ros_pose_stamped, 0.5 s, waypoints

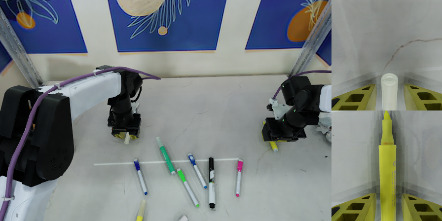R 404 -337 14, 22 -1 -98, -7 -100 -1, 26. L 437 153 13, -2 1 -100, -11 -99 -1, 27. Camera 40 38 560, 68 -3 -73, -4 -100 0
right_pose: {position: {x: 0.4045, y: -0.3371, z: 0.0142}, orientation: {x: 0.993, y: -0.035, z: 0.109, w: 0.001}}
right_gripper: {position: 0.0256}
left_pose: {position: {x: 0.4372, y: 0.1528, z: 0.0125}, orientation: {x: -0.998, y: 0.056, z: 0.008, w: 0.005}}
left_gripper: {position: 0.0266}

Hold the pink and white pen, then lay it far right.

right_pose: {position: {x: 0.3365, y: -0.2574, z: 0.0748}, orientation: {x: 0.986, y: -0.110, z: 0.126, w: 0.010}}
right_gripper: {position: 0.0252}
left_pose: {position: {x: 0.4211, y: 0.1410, z: 0.0883}, orientation: {x: -0.978, y: 0.058, z: 0.016, w: -0.200}}
left_gripper: {position: 0.0327}
